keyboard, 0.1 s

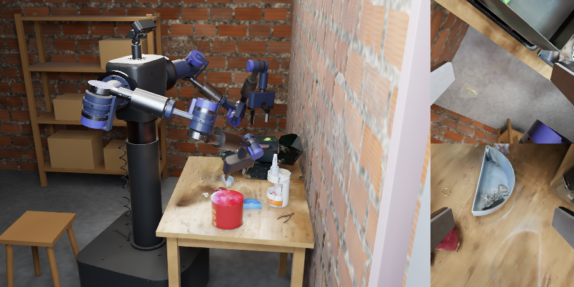R 97 842 1853, -14 81 56, 90 -13 41, 90. L 247 673 2210, -5 100 2, -88 -3 -48, 90. Camera 909, 0 34 94, 100 0 0

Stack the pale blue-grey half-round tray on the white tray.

R> a4 f1 w5 i1 e2 j3
